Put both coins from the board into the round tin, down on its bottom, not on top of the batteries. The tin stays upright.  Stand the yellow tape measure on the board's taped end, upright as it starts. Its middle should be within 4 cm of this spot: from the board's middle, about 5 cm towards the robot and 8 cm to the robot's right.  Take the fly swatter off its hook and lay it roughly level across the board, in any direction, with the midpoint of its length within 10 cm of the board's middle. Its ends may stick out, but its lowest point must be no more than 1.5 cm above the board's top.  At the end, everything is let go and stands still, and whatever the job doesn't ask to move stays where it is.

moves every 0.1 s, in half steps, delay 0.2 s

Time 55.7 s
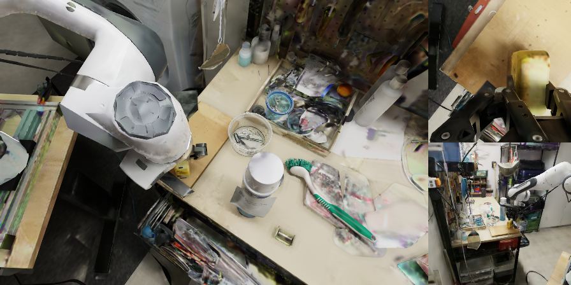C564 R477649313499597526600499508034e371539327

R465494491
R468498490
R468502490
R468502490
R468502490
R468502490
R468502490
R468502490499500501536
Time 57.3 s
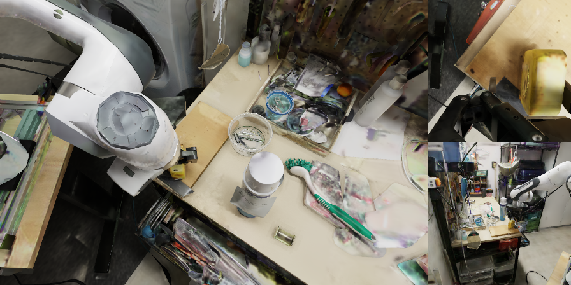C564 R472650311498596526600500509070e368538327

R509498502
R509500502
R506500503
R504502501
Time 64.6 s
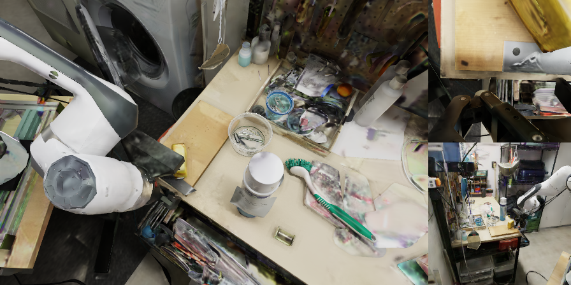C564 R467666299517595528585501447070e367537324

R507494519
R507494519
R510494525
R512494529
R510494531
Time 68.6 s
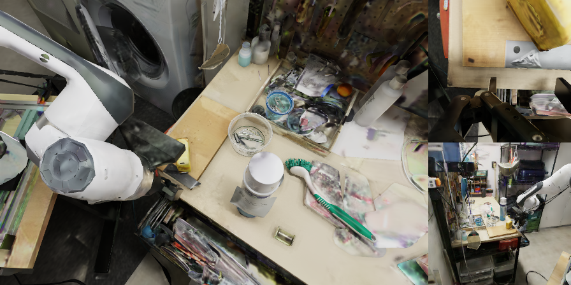C564 R468657300518595525586496450066e360535325

R481374507468466479493
R489392533466466478490
R499408558463464478500
R511422577460464475495
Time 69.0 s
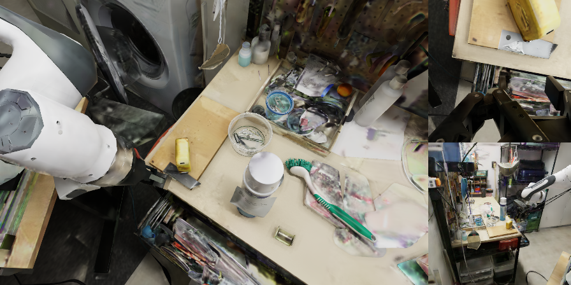C564 R465637298524596514592482467049e345531324

R518430588462464474500
R521432591462464474500
R522432589465464474500
R522430587465464474495
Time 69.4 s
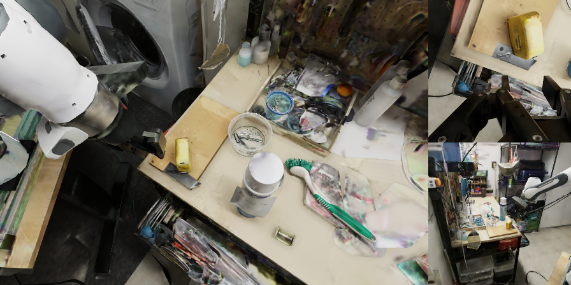C564 R467625309533594501594468489044e334529326

R523430585465462474495
R523428585463462472494
R523428588463462472500
R523428588465462474500
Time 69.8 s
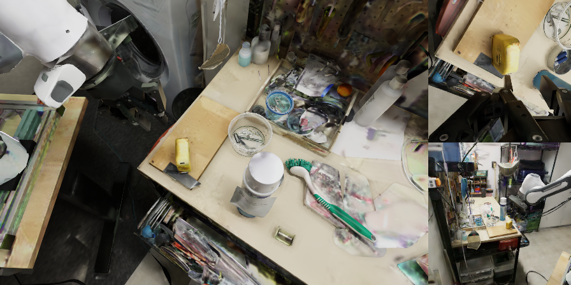C564 R470615322544589492589457513038e326529328

R523430585463464475500
R524428584463464475495
R526428585465462474495
R529428588465462474495
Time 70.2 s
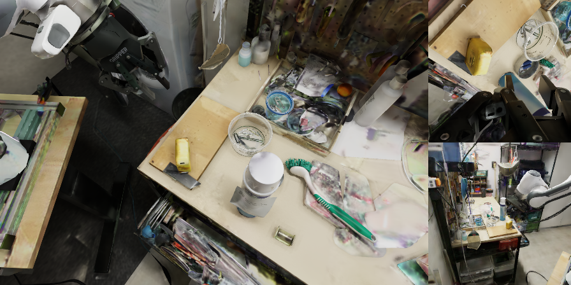C564 R472604335556582486580452537034e321529330

R530426586465462474500
R532424587465462474495
R533422592465460474500
R535420593465460474495
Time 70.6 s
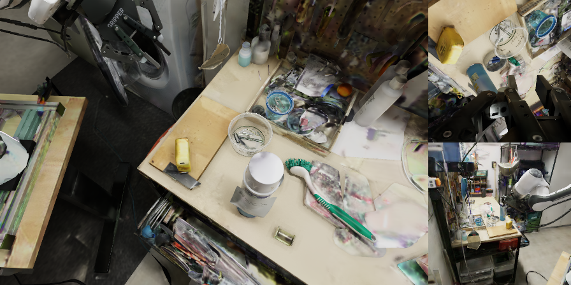C564 R474594347568572483565453559028e318530333

R536420594463460475500
R537420597463460475500
R537420597463458475500
R537420600463458475496
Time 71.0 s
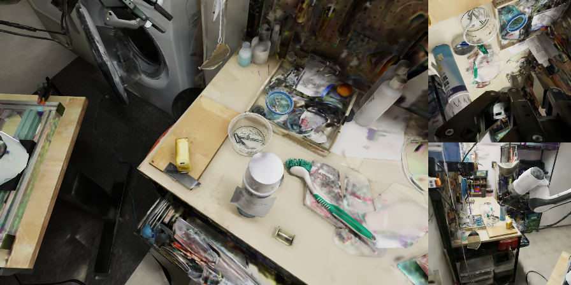C564 R477583359578560484548458577023e317530335

R537422600462456477500
R538422601462456477494
R538424604463456478500
R545428605463456478500
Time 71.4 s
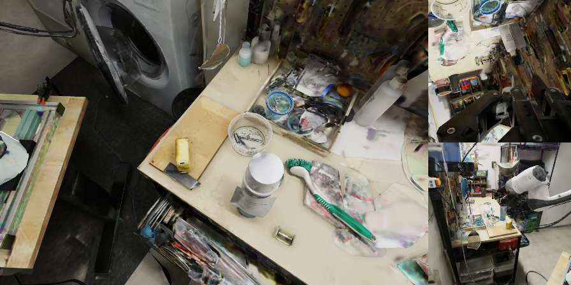C564 R479572371587548489528469591018e317531338

R553432606462454479500
R553448591469460483500
R552464574477468487500
R547478558484474491500
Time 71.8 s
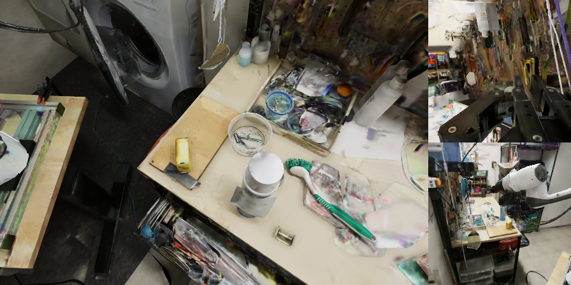C564 R482561383593537497509484598016e320530340

R541484550487478494500
R535488548491480495500
R531488546491480495500
R529488545491482495500
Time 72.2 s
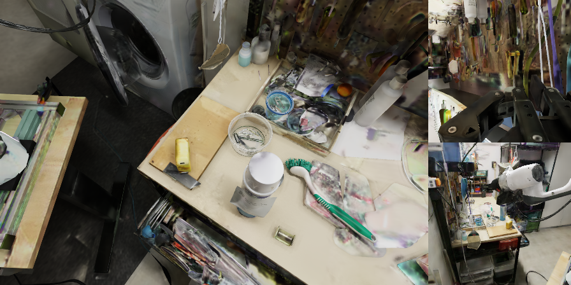C564 R486559387594533501502492600016e324530340

R528488544493482496500
R526492540494484497500
R522496536497484497500
R520498531496486499500
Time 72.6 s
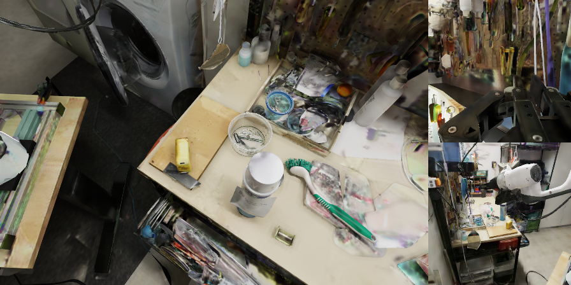C564 R488557389595531503499495600016e326530340

R517500529499488499500
R514500529500488500500
R514500529500488500500
R514500523500490500500
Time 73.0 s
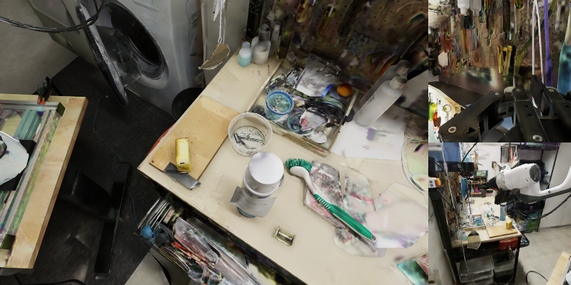C564 R488557390595531504497496600016e328530340

R511500515500494500500
R507500507
hold
hold
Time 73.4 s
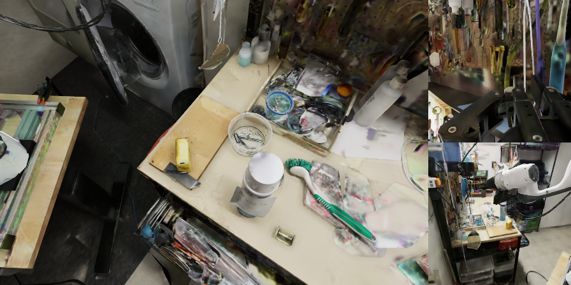C564 R490557393595531508493496600016e330530340

R496498499
R496500499
R494500497
R494500497
R496500496
R496500496
R496500496
R496500496
R496500496
R496500496
R496502496
R497504497
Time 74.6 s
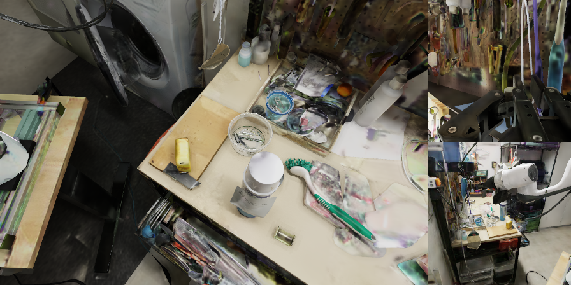C564 R490556394595531509492496600016e331530340

R498504496
R500504497
hold
hold
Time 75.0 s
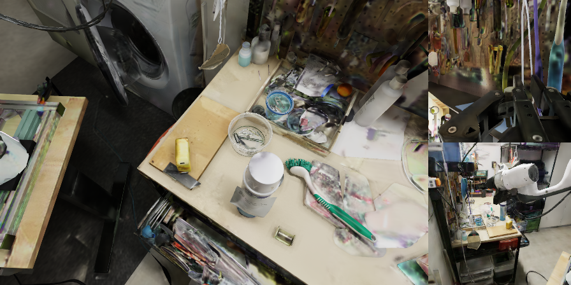C564 R490557393595531508492496600016e330530340

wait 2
R506500503
R513500506
R529504510500504500500
R540506515
R541504518
R546504520
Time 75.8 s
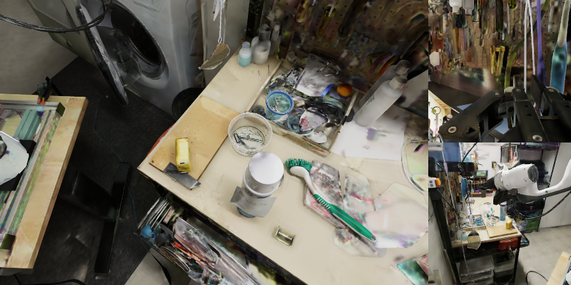C564 R491557393595531506494498600016e331530340

R548504516
R548504516
R540502515
R538502515
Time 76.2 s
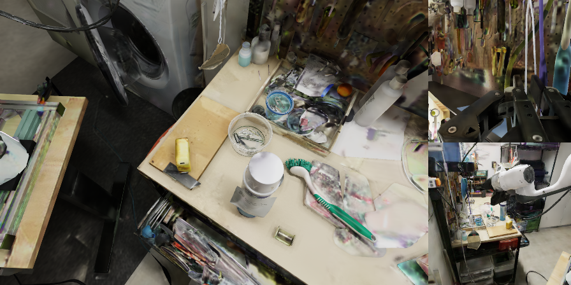C564 R494559393595531505495498600016e335530340

R538502515
R538502515
R538504515
R535504515
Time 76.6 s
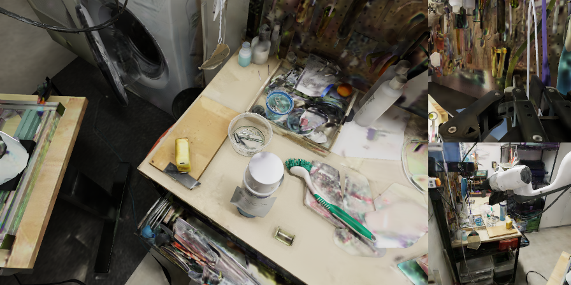C564 R497559394595531505495498600016e338530339

R531502514
R525500514
R521498513
R518498513
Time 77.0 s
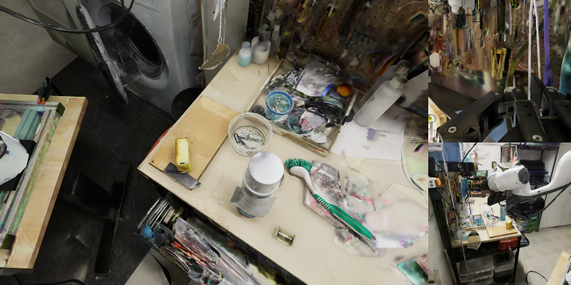C564 R499560394595531506495498600016e340530339

R518498513503500500483
R516500512503500500483
R512502508503500500487
R507502504
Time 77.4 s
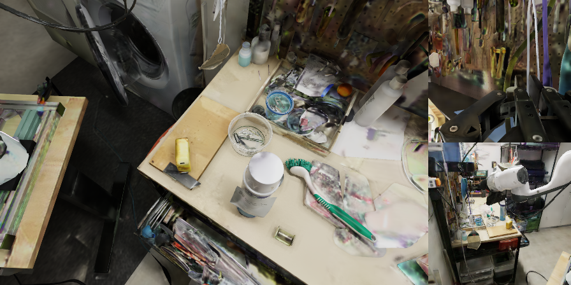C564 R500559395595531506495497600004e342530339

hold
hold
R501502496
R500502494
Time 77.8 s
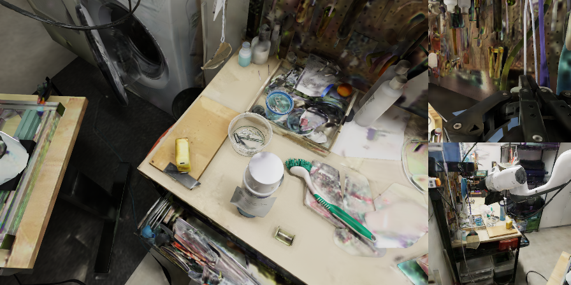C564 R501559396595531506495496600003e343530339

R500502494
R500502494
R500502494
R500502494
R498502496
R498502496
R498502496
R498502496
R498502496
R498502496
R498502496
R498502496
R498502496
R498502496
R498502496
R500502497
R500502497
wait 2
R500494497
R500486497
R490472496
R483458495
R452460494
R422468494
R416476498
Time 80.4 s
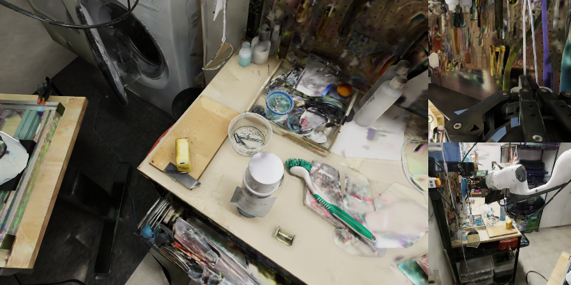C564 R501557394595531506496495600003e341530339

R406490485501500501496
R401504476507502504496
R414524458515504508496
R428538449519504509496
